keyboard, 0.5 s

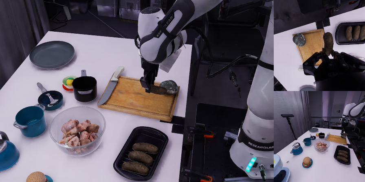R 51 804 935, 2 100 -1, -43 0 -90, 31. Camera 970, 0 66 75, 100 0 0

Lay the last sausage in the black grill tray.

> a11 f25 s61 e1 x31
